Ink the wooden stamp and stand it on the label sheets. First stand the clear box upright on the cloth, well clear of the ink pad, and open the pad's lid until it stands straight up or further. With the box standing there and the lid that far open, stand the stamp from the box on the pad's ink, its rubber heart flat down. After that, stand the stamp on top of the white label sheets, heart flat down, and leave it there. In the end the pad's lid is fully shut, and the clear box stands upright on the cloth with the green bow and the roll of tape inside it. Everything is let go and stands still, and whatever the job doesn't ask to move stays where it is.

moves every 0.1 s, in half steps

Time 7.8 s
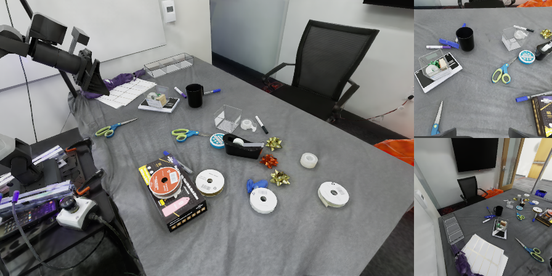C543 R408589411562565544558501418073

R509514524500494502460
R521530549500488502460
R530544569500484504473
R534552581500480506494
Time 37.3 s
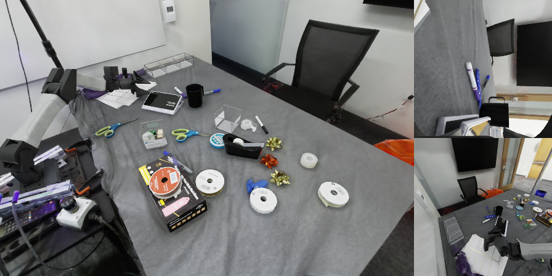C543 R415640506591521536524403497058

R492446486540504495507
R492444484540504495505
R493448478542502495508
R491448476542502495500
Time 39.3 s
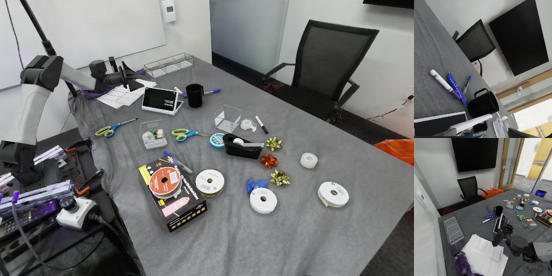C543 R412624494592504538522413455073

R500506502
R500506502
R500506500
R500506500
R476506501
R454504503
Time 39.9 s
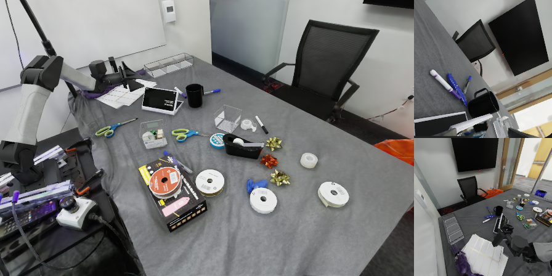C543 R411624494592504538522413455073

R448502503494498502500
R448498503492496502500
R466488497478488505500
R484482492464482509500
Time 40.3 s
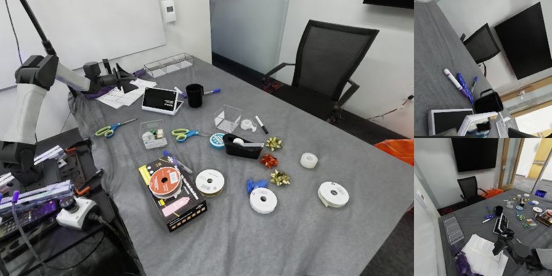C543 R403626495590508542526411462073

R494476490444468515500
R500480492428456518500
R508492488415450522500
R512510482405446522500
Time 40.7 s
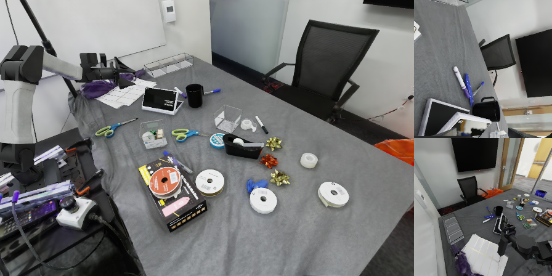C543 R403619494580527553537407492073

R516528480403448522500
R516530482407448522500
R518526480415450520500
R523520477423452520500
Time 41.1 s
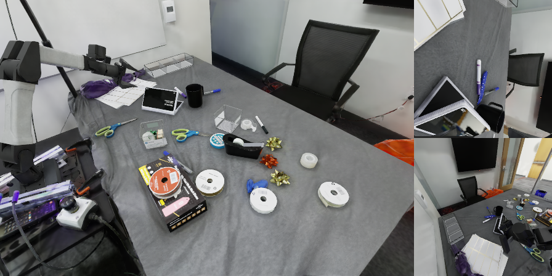C543 R408620492564555553542416535073

R535524473423452520500
R547530469423452520500
R557546465419452520500
R557574455411450524500
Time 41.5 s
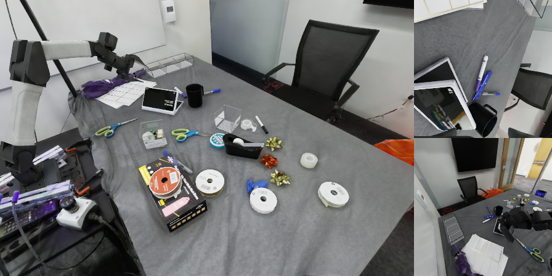C543 R420614491552571548537431562073

R545596451413452524500
R533602449419456524500
R515608450435466520500
R505606456454476517500
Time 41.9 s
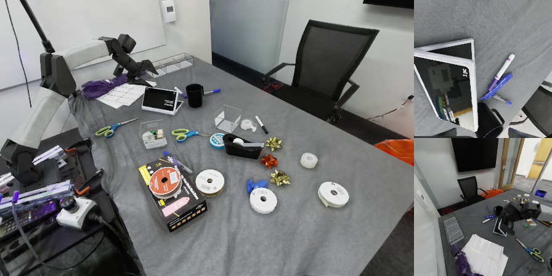C543 R429623487541585533530453583073

R493586462466484515500
R491560478478488511500
R494538488486492508500
R496530492490494504500
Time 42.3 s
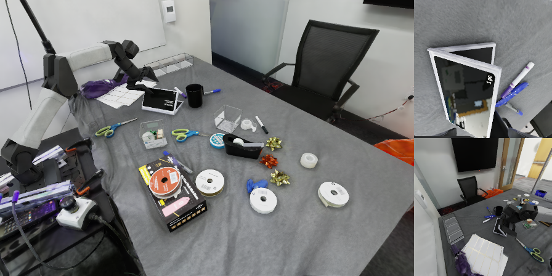C543 R428628484536589528528461588073

R498528492490496504500
R498528492490496504500
R498526492492496504500
R500522494494498504500
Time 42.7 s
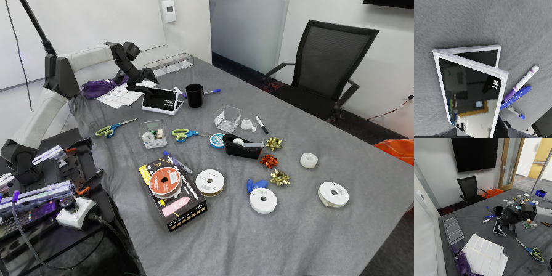C543 R428631484535590526526464590073

R500512496
R502506498
hold
R500494502
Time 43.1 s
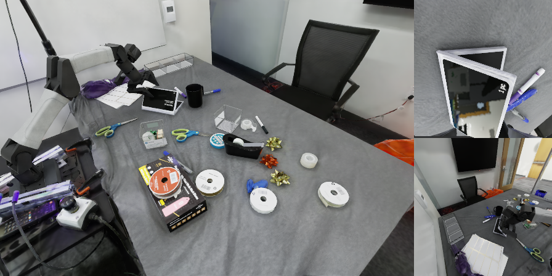C543 R428633483533591524526467590073

R502492502
R500492502
R502492502
R502492502
R500492502
R500492502
R500494502
R520516508504508496500
R540538515508514496500
R542542515508514496500
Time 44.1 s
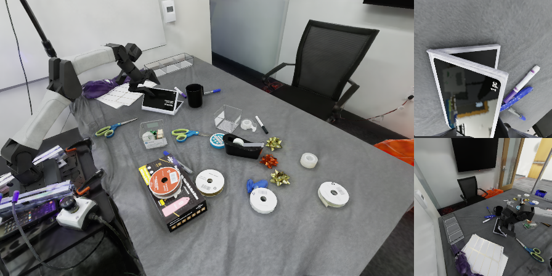C543 R429632485535590526527464589073

R536560505502512498500
R522564497496508500500
R516546500498506500500
R512528506
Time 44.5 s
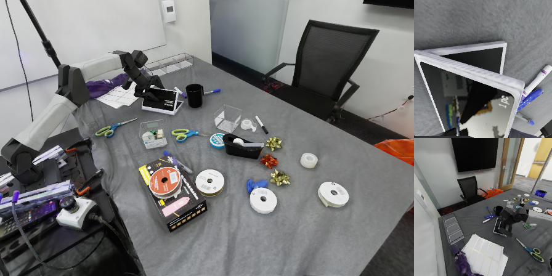C543 R434641485535590525530464588073

R506506498
R498492488498506500500
R495490478496506500500
R493472476
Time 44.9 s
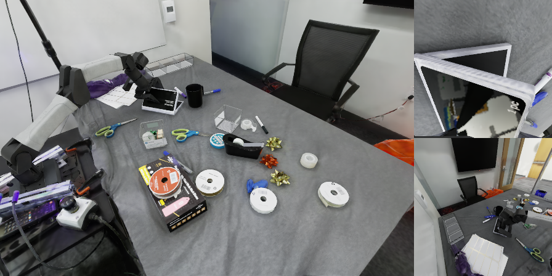C543 R433643485535591524531465588073

R491462470
R493450472504504496500
R495446472506504494500
R495446472508504494500
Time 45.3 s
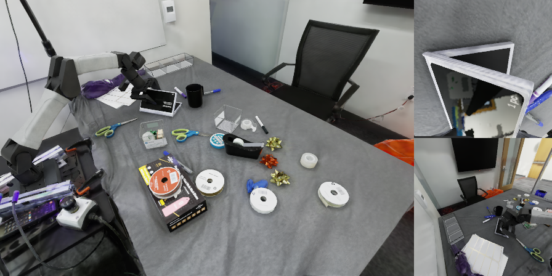C543 R430641479533592521532468589073

R495448468508502494500
R493448466508502496500
R491452466508500498500
R491458468510500500500
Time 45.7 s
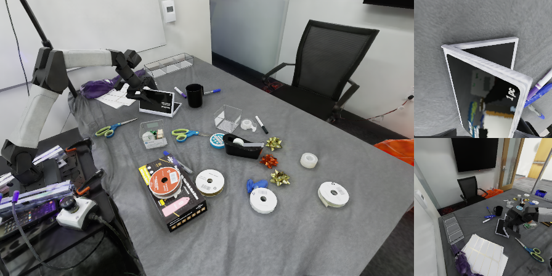C543 R428636472533592522533467588073

R493466472508498502500
R496472484508498500500
R498478488506498500500
R496484488
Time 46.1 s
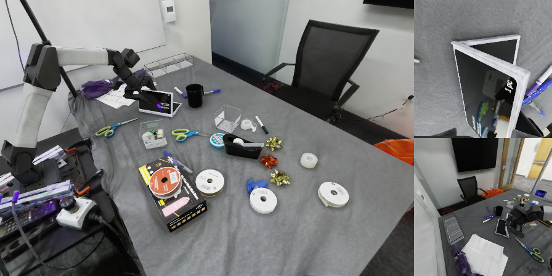C543 R427634469532592524533465588073

R492486484
R490486480504498500500
R491486478
R491488478502498502500
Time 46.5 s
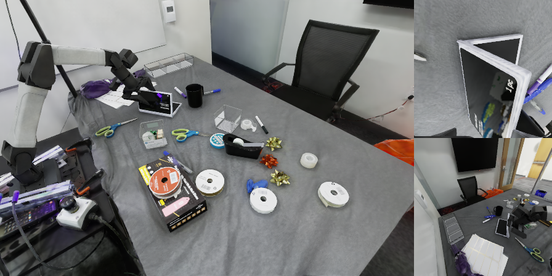C543 R426634467532591526533464587073

R494490486
R496492490
R496492494
R496492494
R496490494
R496490494
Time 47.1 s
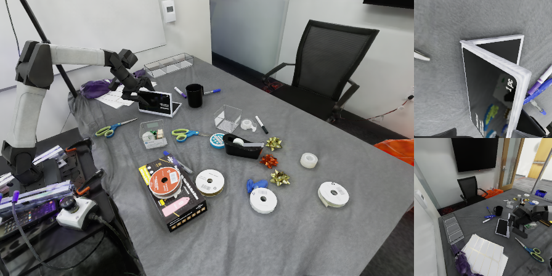C543 R426633466531591526533464587073

R496492494
R498492496
R498494498
R500496498
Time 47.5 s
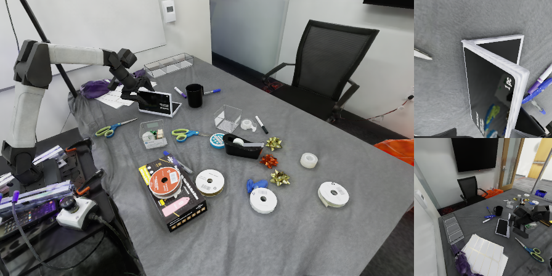C543 R426633465531591526532464587073

hold
hold
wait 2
R492502486
R487504470500498500500
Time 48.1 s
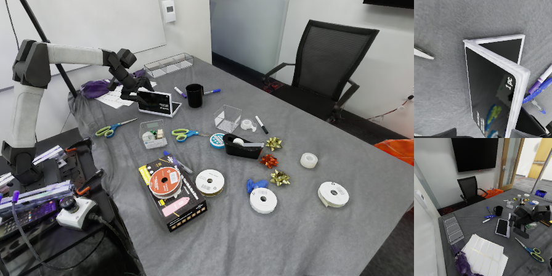C543 R425633464531592526532464588073

R483504456502496502500
R485504454506496502500
R489506458514496502500
R489510466518496502500
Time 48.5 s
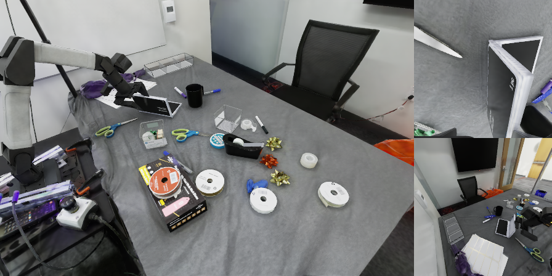C543 R421634453527592527532465588073

R493514476520494500500
R498514488520494500500
R500512496520494498500
R504504508516496496500
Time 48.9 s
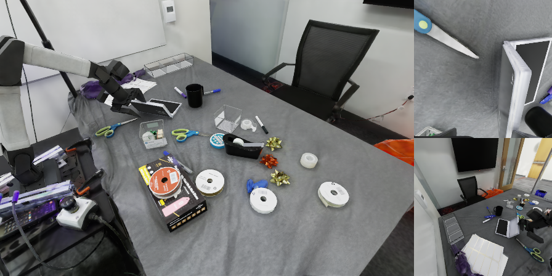C543 R419637447525591532532461586073

R504502508514496496500
R506500510512496496500
R504504504512496498500
R504506502510498498500
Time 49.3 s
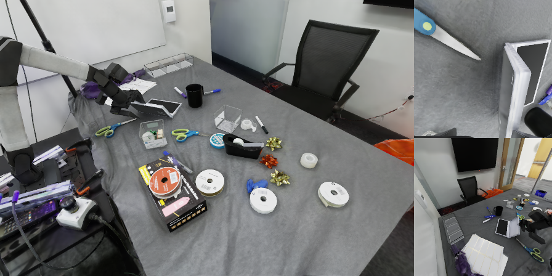C543 R418639446524590537531457585073

R502506500510498498500
R502506500510498498500
R502504502508498498500
R506500508508498498500
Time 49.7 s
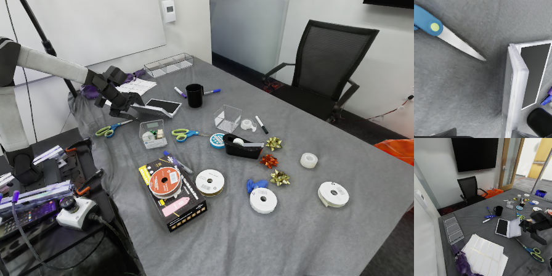C543 R417640444523589539531455584073

R508496512506498496500
R508496512
R506498510
R504498508
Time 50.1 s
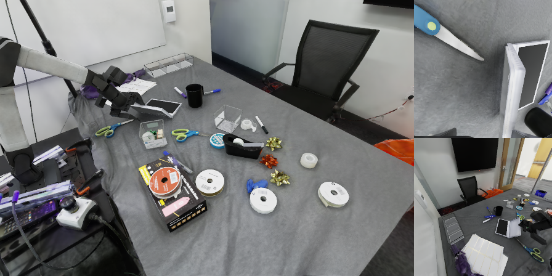C543 R418640445524588540530454583073

R504498506
R502500504
hold
hold
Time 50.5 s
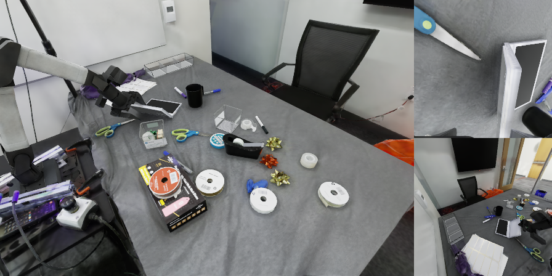C543 R418639446525587542529452583073

hold
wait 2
R502498514508498502495
R505494528516496504495
R509488540524494505493
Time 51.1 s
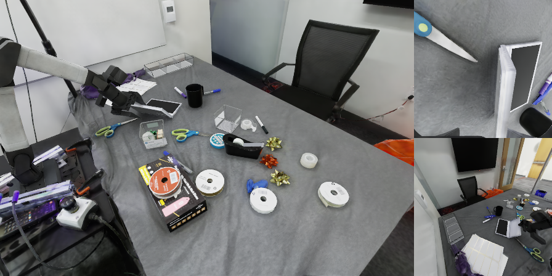C543 R418639448523586545528449581066

R513486544528492505493
R511492534522494505493
R507498524514496502493
R504504514506498502493
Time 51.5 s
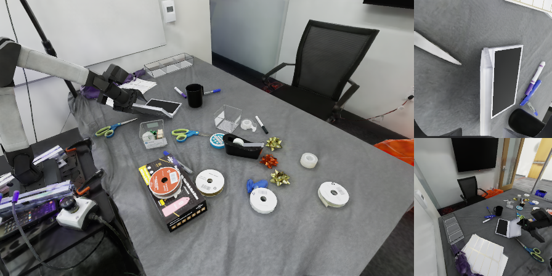C543 R420636452521581555527441576051

R502508510502500502493
R502510504500500502493
R502510504500500502493
R502512504500500502493
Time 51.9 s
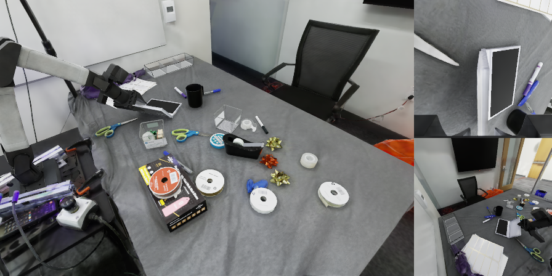C543 R420636453521580556526441576038

R502512502500500502493
R502508502500502502493
R502500500500502502493
R502496502500502500493
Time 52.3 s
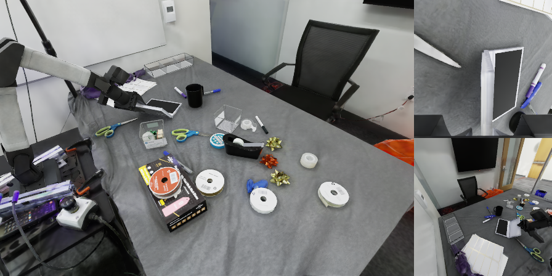C543 R420638453520581555527441576021

R502496502500502500493
R502496500500502500495
R502496500500500500493
R502498500500500500495
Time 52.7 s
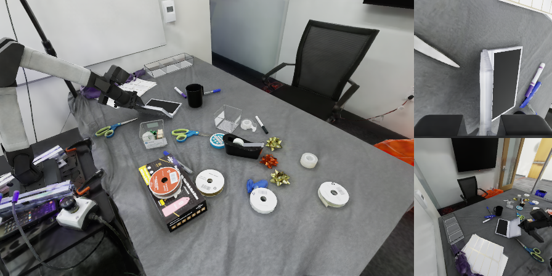C543 R420638453520581555527441576012

R500498500500500500495
R500500498500500500495
R500500498500500500496
hold
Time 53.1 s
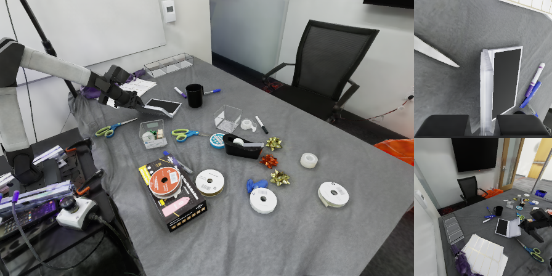C543 R420638453520581555527441576004

hold
R492498510500500500507
R484498520
R479498527
R477498531
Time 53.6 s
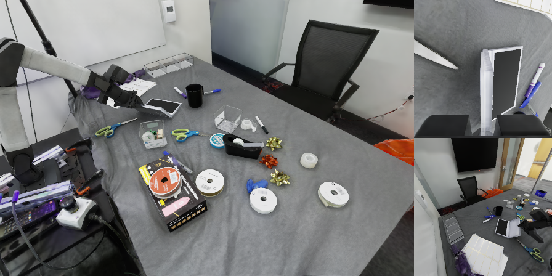C543 R419638454521581555528441576004

R477498533
R483498524
R488498520
R490498520
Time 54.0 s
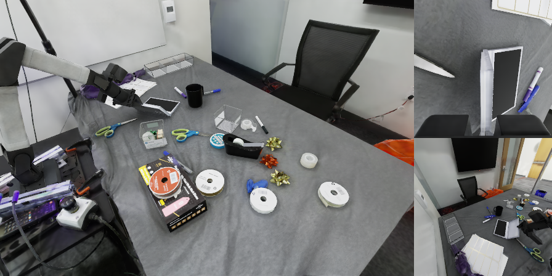C543 R417638457520581555528441576004

R487498522
R483498526
R483496522
R488496518
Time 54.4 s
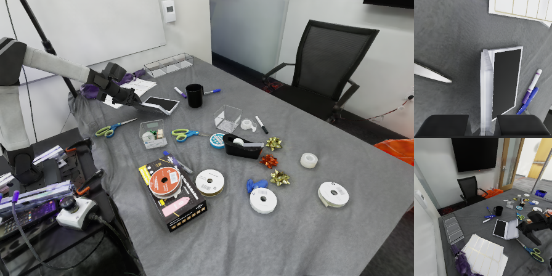C543 R415638459521581555528441576004

R492498514
R494498512
R496498510
R494498510500498498540
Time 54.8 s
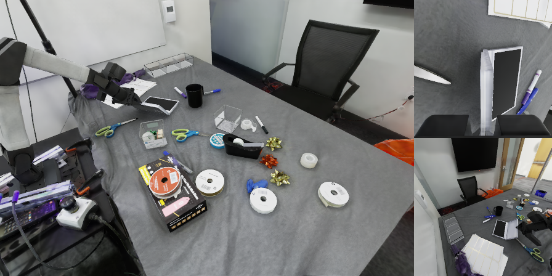C543 R415638459521581555528441576004

R496498508500498498540
R496498506500498500540
R500502500500500500538
R502502496498502500523
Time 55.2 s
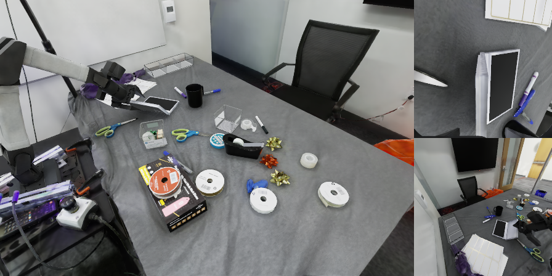C543 R414637461520580556527441576064

R502504496498502500510
R500504496
R500504496
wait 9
R498474498
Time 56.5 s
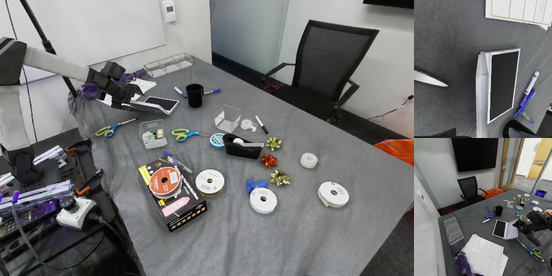C543 R414637461521581555528441576074

R498448498
R502426492502508504500
R506408490506516504500
R515414466508544514500
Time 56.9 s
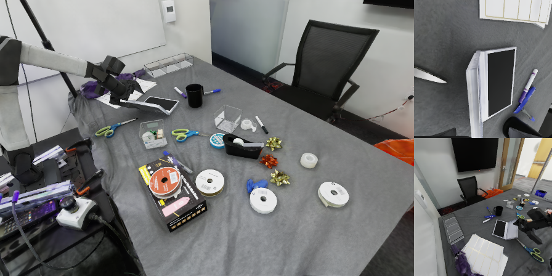C543 R415631460520582553533443575074

R523428447509568522500
R530448429511590532495
R534462415511602538495
R534466409511610540493
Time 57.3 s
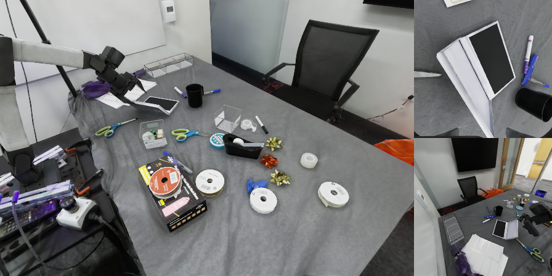C543 R419625453529584547567447553067

R534468409513614540493
R528480411515614540493
R524500411515614542500
R520518408515614542500
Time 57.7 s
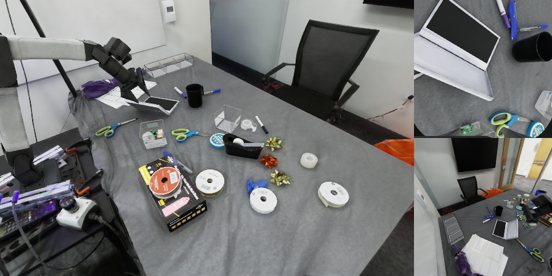C543 R426620442537586536591459503060

R520522410517612538500
R518524414523612533500
R522522421527612527500
R524522427529612521500
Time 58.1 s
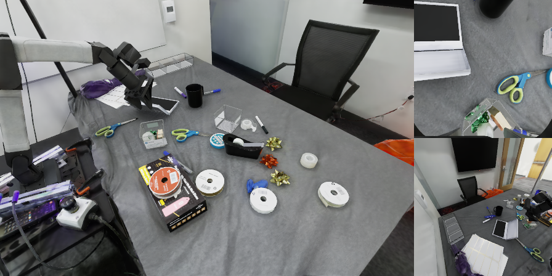C543 R431623429540589524583476450060

R526528429530614519500
R524534429530614519500
R524540429530614519500
R520546438528600515500
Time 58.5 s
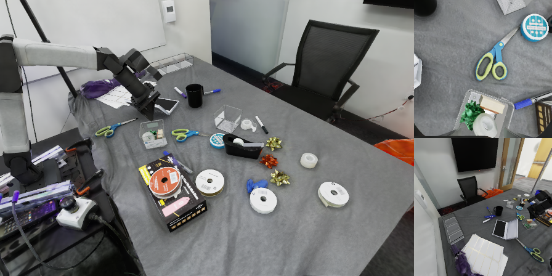C543 R436626418543589512544491411060

R515550450524586513500
R507538472516556506500
R506522492510532502500
R506508502508514498500
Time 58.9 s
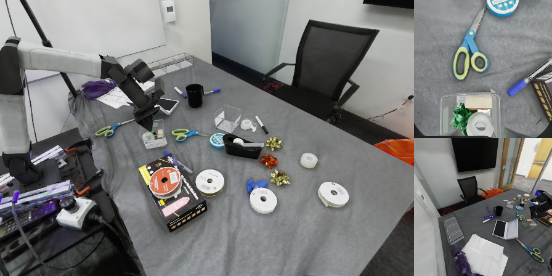C543 R437631412541591506517498402060

R508502502506508496500
R506502500504504498500
R504504502
hold
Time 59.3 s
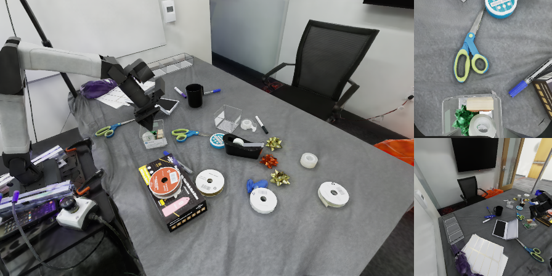C543 R437631413542591506515500401060

hold
hold
hold
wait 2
R518514506
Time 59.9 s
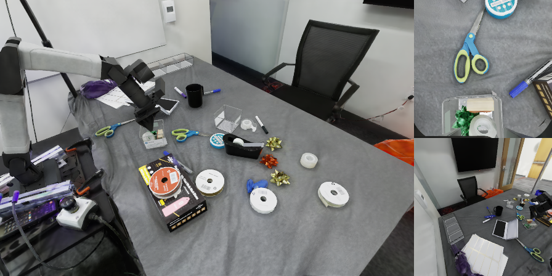C543 R437632413542591506515500401060

R534528513
R534526513
R528524509
R518516506502500494500
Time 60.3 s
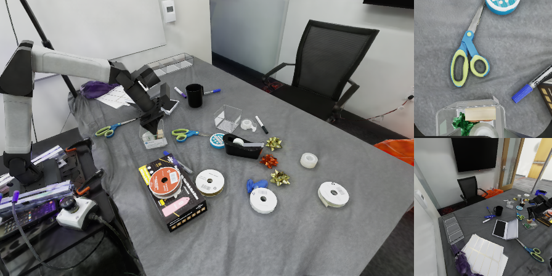C543 R440637413540592505515499401060

R518514506502498494500
R516522506502498494500
R514530506
R514538508
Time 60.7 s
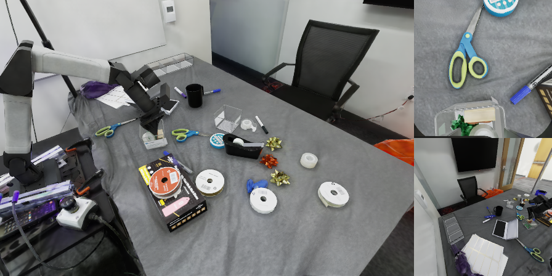C543 R440637413542591504514497401060

R512542510
R512542512506498498500
R510546516506498500500
R510552518508496500500
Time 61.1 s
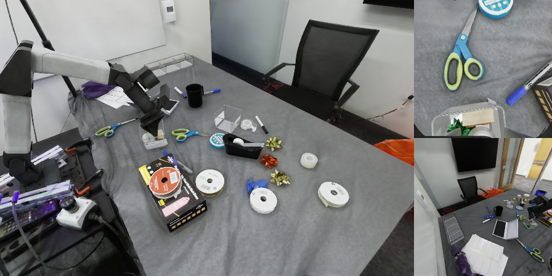C543 R441638411543590501513495401060

R507554522510496502500
R505558524510494502500
R501558532512494504500
R495550534510494506500
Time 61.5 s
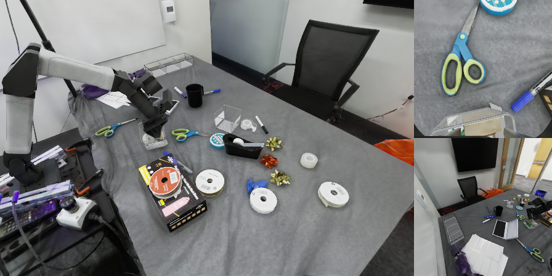C543 R442644412543590505514498401060

R496522518504496502500
R500506508
R500504504
R500504504502500500495
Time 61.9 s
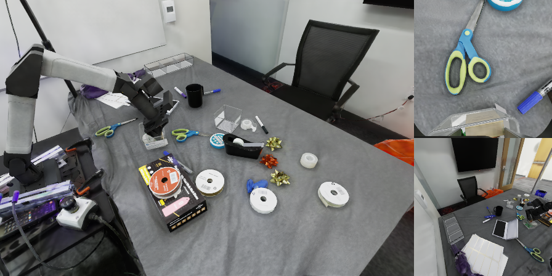C543 R442646414542590506515499401060

R500504502502500500495
R500504502500500500495
R498504504502498500495
R498502504502498500495
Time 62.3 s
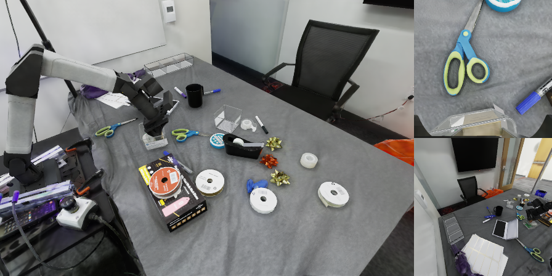C543 R442646413543590505514499401052

R498502504502498500495
R498502504502498502495
R498502504502498502495
R498502504502498502508
